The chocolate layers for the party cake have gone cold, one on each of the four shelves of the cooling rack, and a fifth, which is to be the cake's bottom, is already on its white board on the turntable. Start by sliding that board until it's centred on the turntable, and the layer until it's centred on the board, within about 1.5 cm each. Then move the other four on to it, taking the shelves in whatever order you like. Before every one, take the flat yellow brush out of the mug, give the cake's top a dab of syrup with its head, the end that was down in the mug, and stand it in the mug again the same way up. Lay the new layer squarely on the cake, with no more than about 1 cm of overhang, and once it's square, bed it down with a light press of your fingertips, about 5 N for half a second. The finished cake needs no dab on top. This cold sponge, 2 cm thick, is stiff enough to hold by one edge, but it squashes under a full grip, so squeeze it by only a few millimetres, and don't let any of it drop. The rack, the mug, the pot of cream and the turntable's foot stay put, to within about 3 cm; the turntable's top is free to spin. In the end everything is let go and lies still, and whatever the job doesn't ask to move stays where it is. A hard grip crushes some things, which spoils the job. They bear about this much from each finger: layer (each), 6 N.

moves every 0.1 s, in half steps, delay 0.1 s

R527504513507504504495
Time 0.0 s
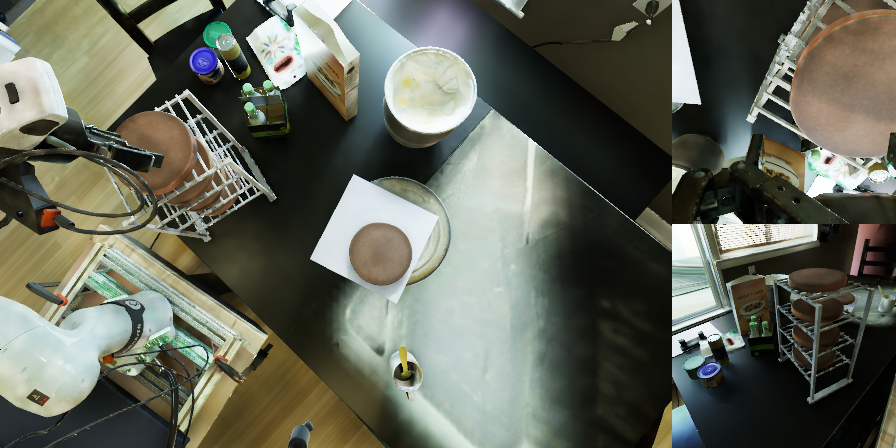C583 R416626295521596516411513543089e342563180

R555506525513506509495
R580510537518510513500
R573510533516508512500
R577512538518508513500
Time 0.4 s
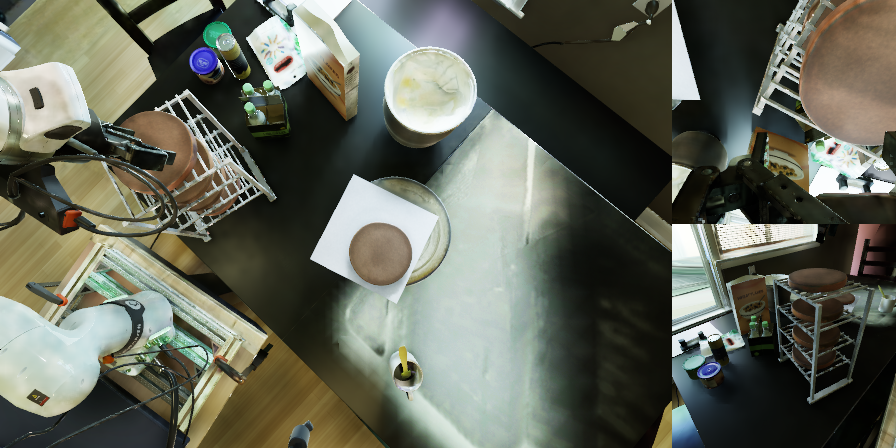C583 R423628297518596521412506548083e345561182

R579512543522510515500
R588514548525510517500
R569508536518506513500
R573514538520508514492
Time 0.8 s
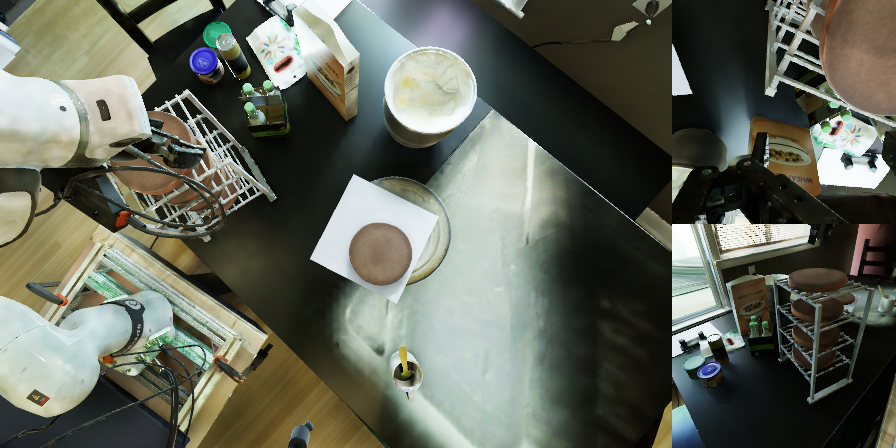C583 R433631302513594530415494553083e351558187

R574516545525510517492
R573518547528510516494
R579524548529512519500
R585530550531512519500
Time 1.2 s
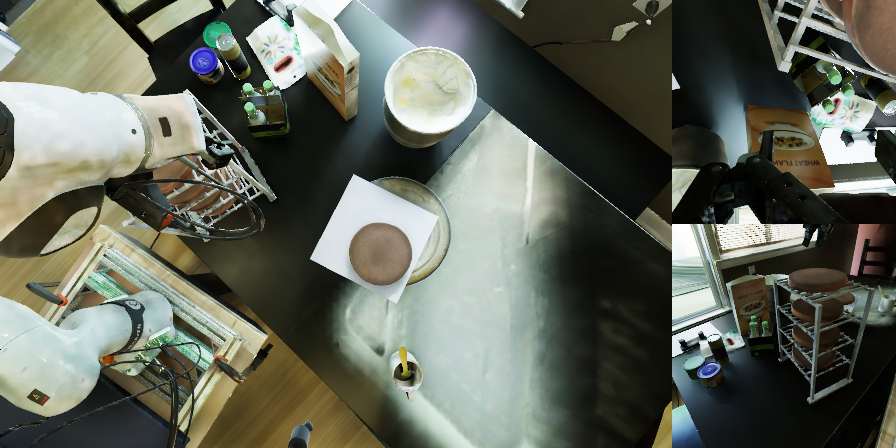C583 R443634306507591541420480557075e358556193

R575526548528510516500
R579530548528512516494
R581532548530514517494
R570524543527512513495
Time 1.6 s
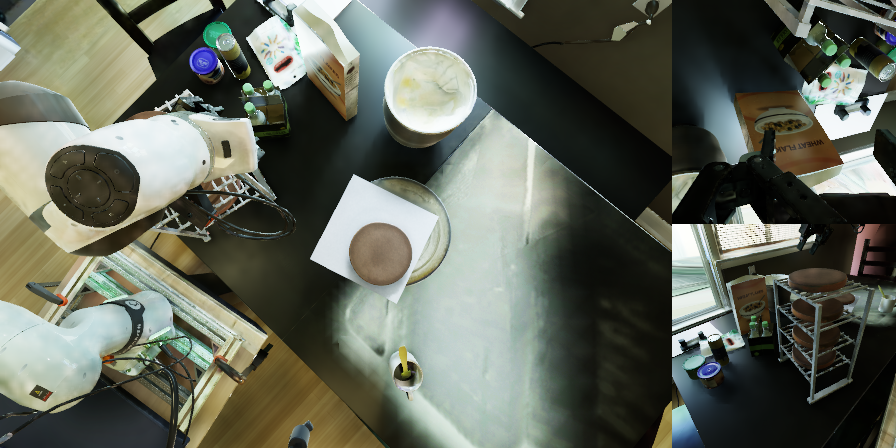C583 R452639311501584554428463559069e366555200

R577532538529514514500
R582536538532516516500
R568530529525512512500
R574540518527514513493
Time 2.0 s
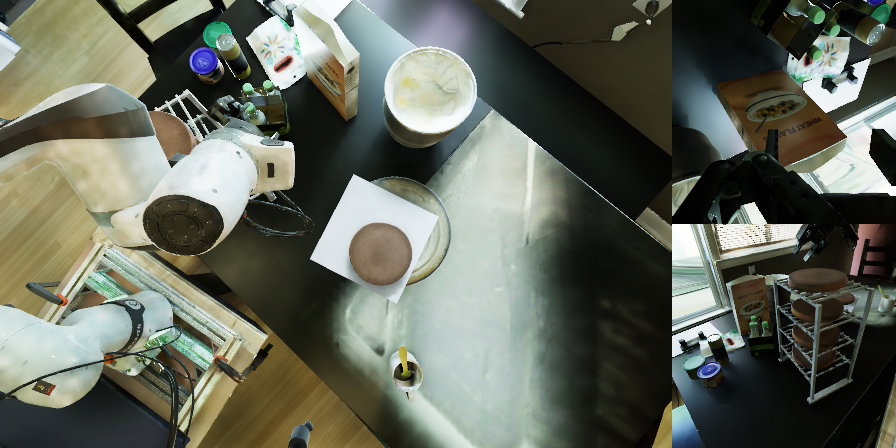C583 R461645315499574567438447558069e373555208

R573546514531514515493
R555534511525510512500
R556542494525510512500
R554546486529512514500
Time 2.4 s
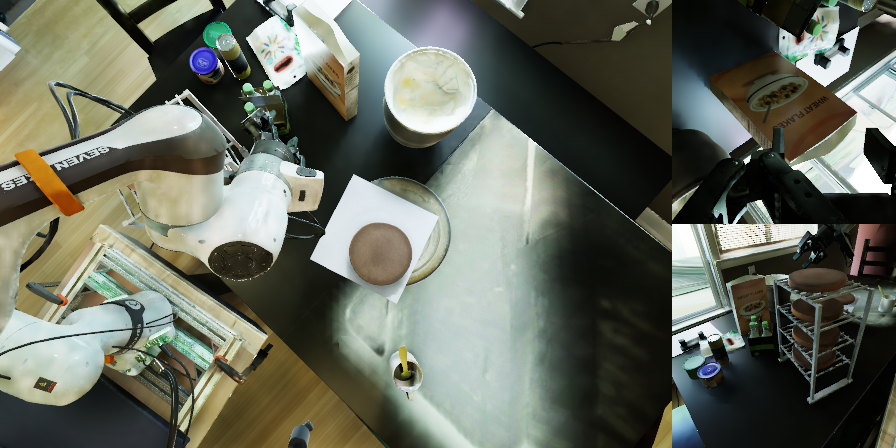C583 R469652315499565576447435555062e378556216

R546538487527510513500
R544546468525510512493
R541550458525512512493
R538554450528512511495
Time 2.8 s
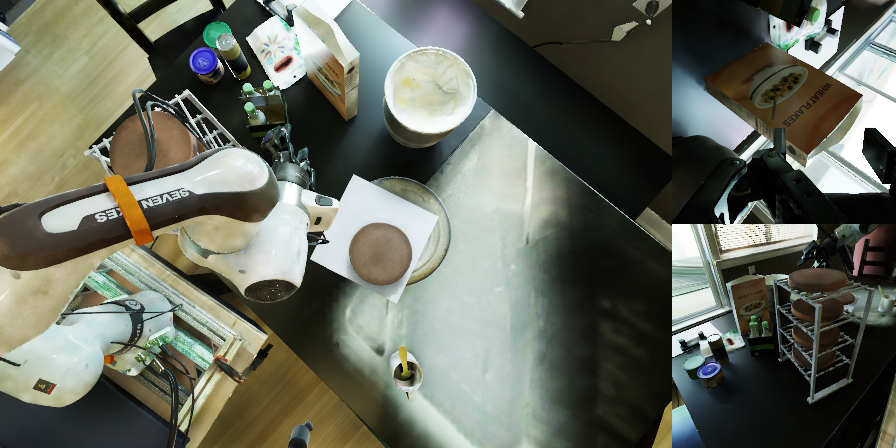C583 R474660311499554584457424548055e383558223

R529558436528512511500
R520560427525512512500
R513558424523510511500
R510540443519508507500
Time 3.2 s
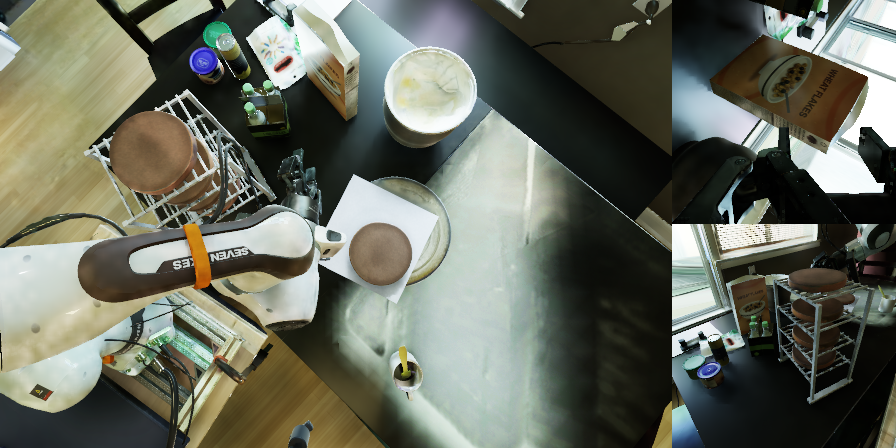C583 R477669301500543590467415541055e389560228

R506538443517508506495
R503538439517508506495
R500542431519508507495
R502536441516508503500
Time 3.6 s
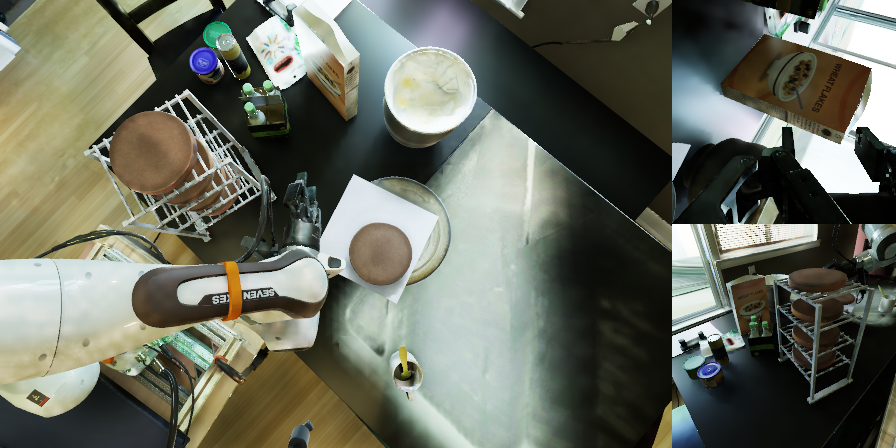C583 R477676292502537593473411536050e394563231

R503538435516508503500
R503540435518508504500
R502544428519508507500
R503538439515508505500
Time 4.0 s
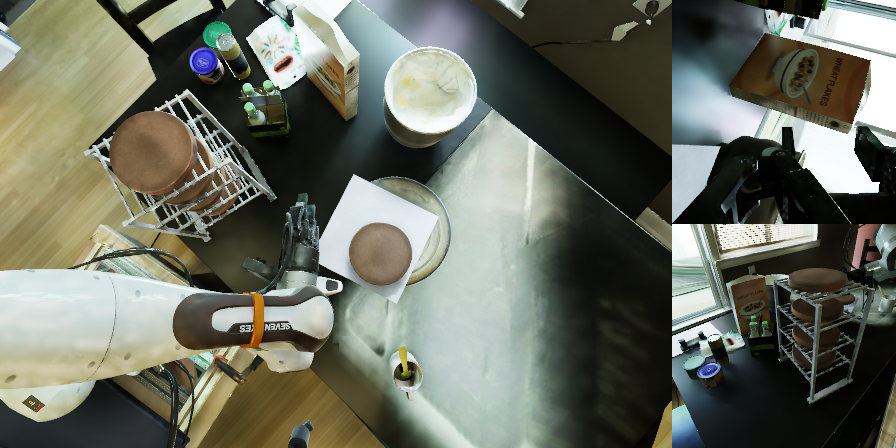C583 R476682282504530595478407530050e401567233

R505542436515508505495
R502542436517508506495
R503546430519508507500
R505540445516508503500
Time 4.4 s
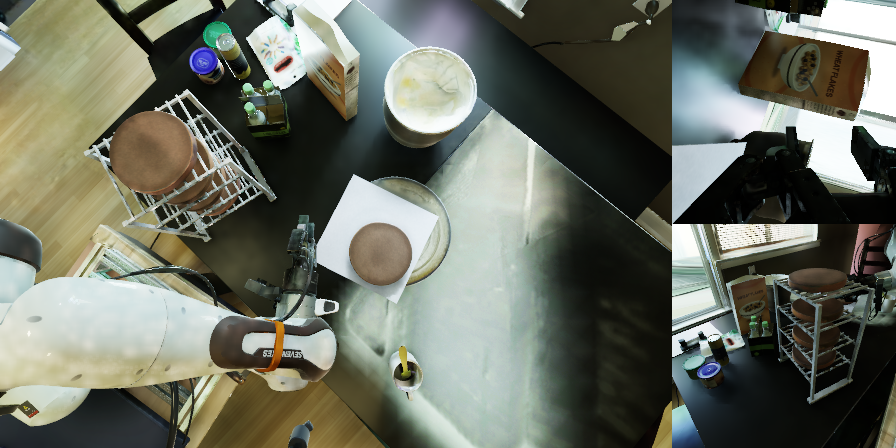C583 R475688271507523597484404524045e410573234

R508542442516508503500
R509544440516508503500
R510548434517508506500
R511540445515506505500
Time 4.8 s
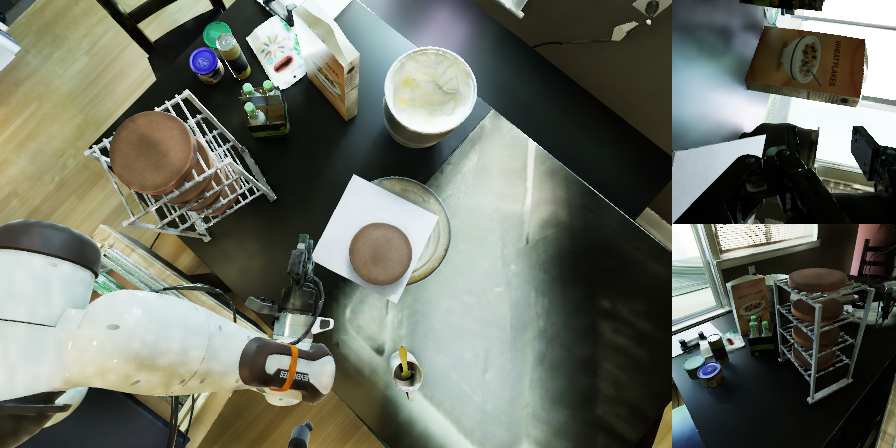C583 R474695261511517598489402518045e419581233

R509544440515506505495
R508546437518506504495
R507550430520506505500
R506542443516504503500
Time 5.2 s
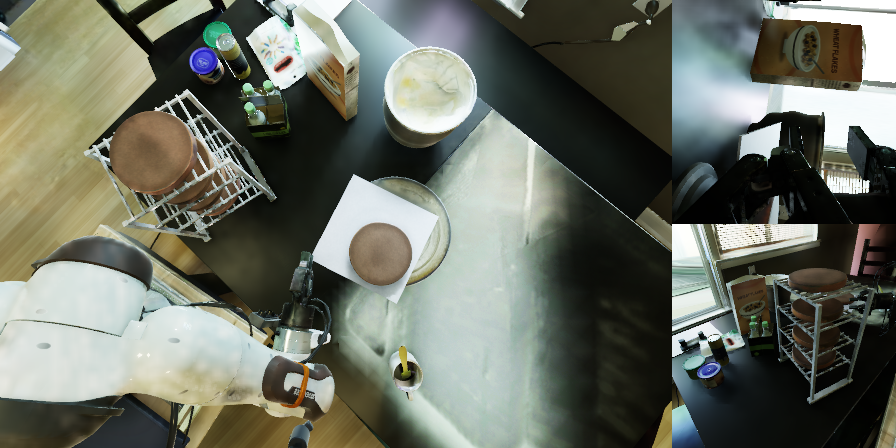C583 R474701252515511598494401512039e428590229

R507550445520504505500
R507556450521504508500
R509552460519504507500
R511542492516502503500
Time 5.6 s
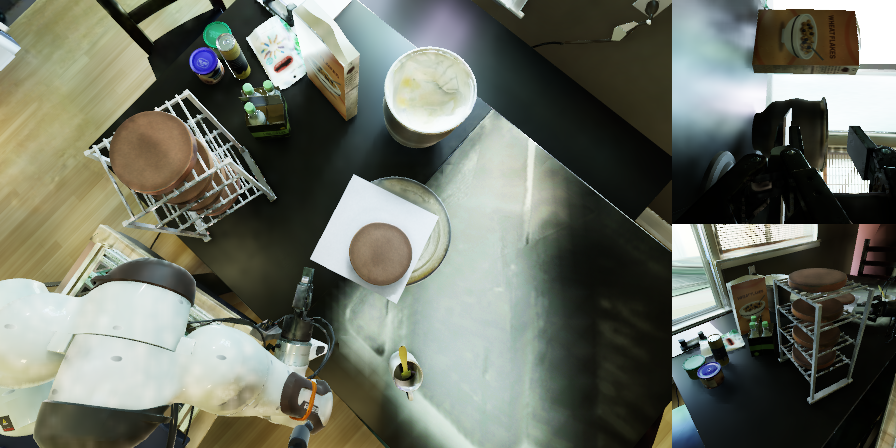C583 R474709243518505598500400505039e435600223

R514526520511500501500
R520512541508500497500
R520500541506498496500
R518498536
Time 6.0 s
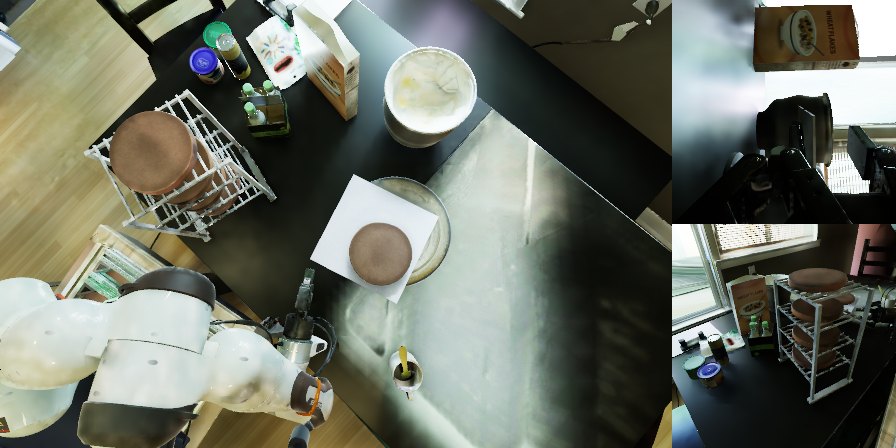C583 R475713246519500598501400500039e438605221

R517500528
R515502525
R515504523
R515504523
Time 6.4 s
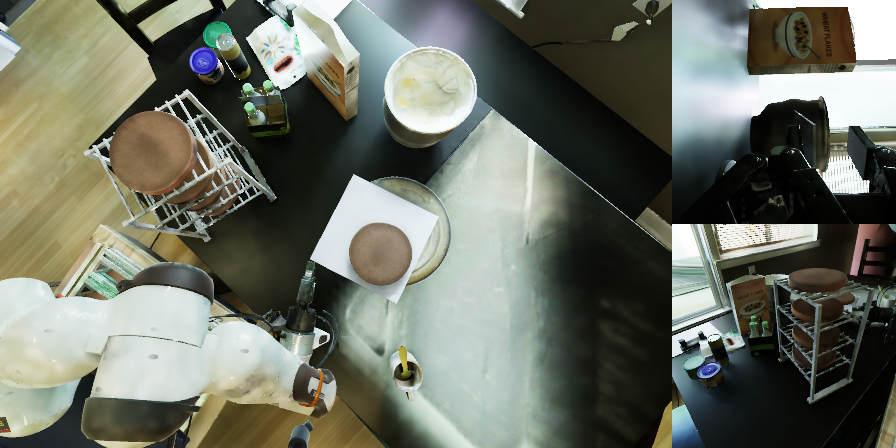C583 R476713250518499598500400499039e438606223

R515504523
R515504525
R513502520
R514502513
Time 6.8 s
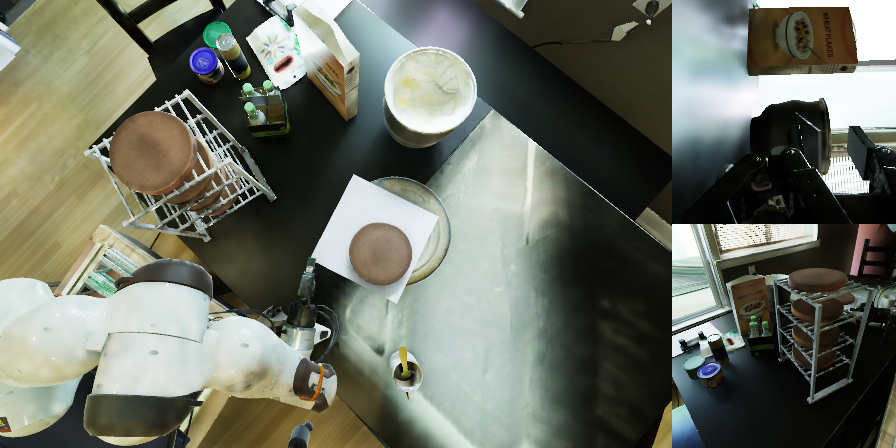C583 R476713252518499598500400499039e438606224

R513500509
R513500504
R513500504
R513498504
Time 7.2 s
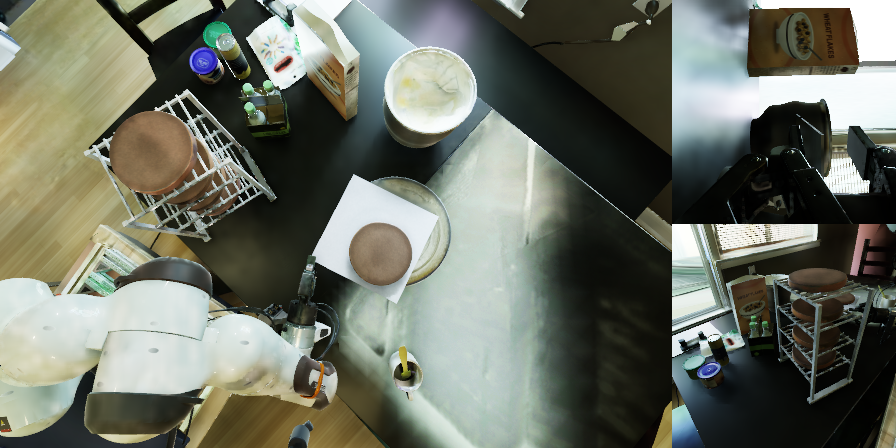C583 R476713253518499598500400499039e438606224

R512498503
R507496504
R505496503
R502494501
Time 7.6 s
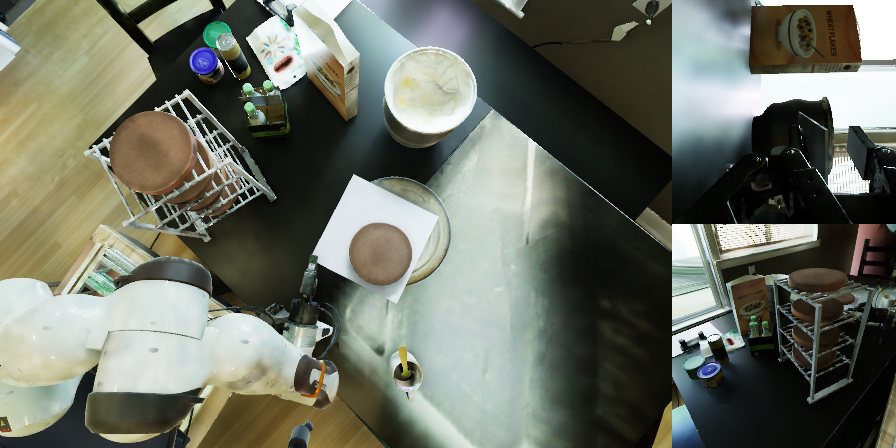C583 R478714253518499598500400499039e437606224

R502494501
R501494498
R499496497
hold
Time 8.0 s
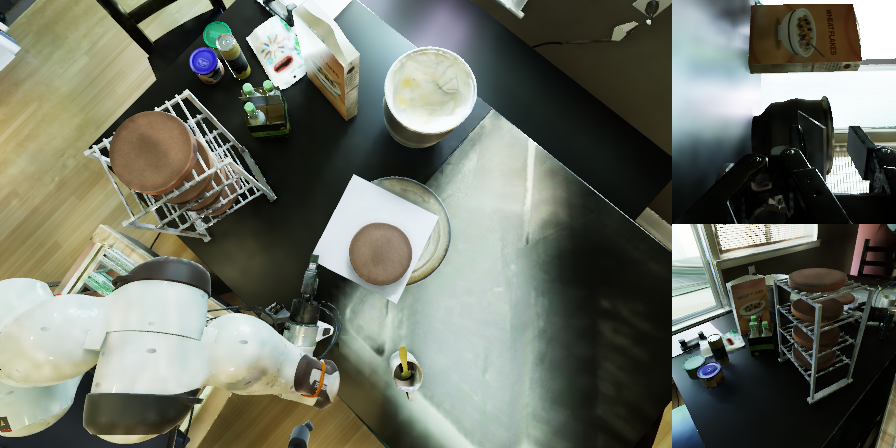C583 R478713254518500598500400500039e437605224

R496498498
R496500498
R496500498
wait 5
R499498502498500499460
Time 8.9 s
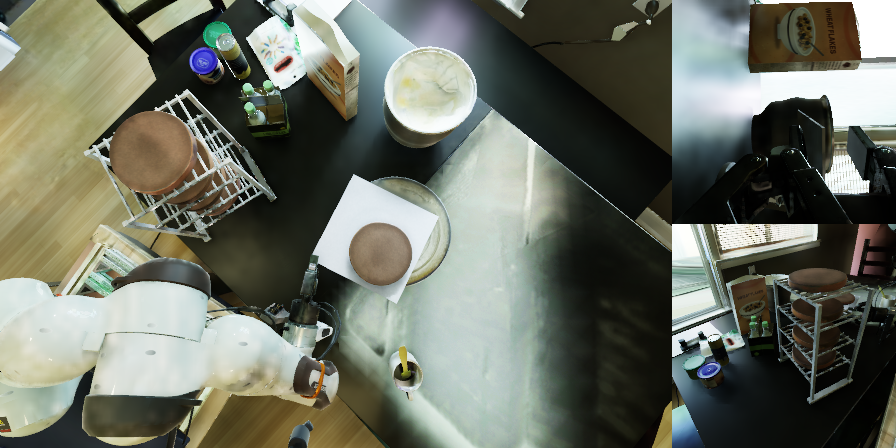C583 R478713253519499598500400499039e437605224

R498500499498500499460
R498500499498500499463
R498500499500500500473
R497502501500500500482
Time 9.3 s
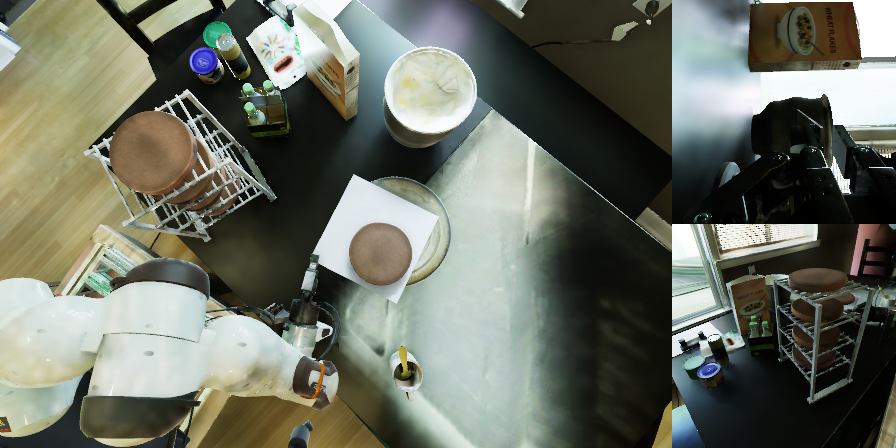C583 R478713253519500598500400500008e437605224

R497500501500500500492
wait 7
R515498505
R529496510
R542496514
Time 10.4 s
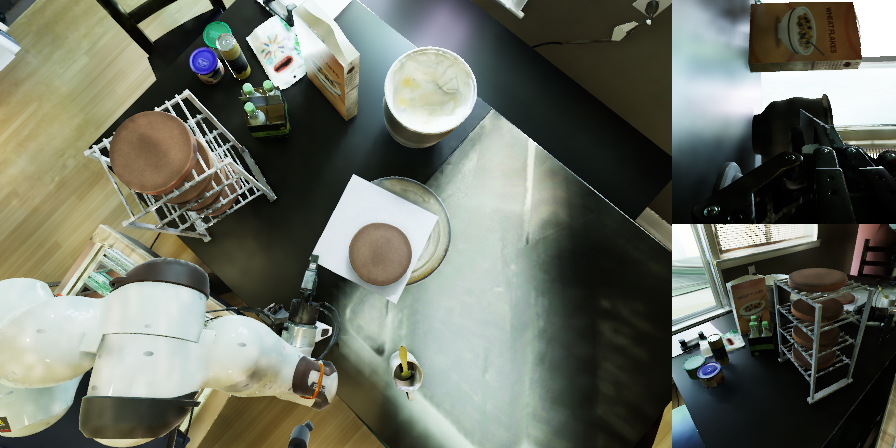C583 R478713253519500598500400500003e437604224

R556496518
R549496513
R549498513
R547498509
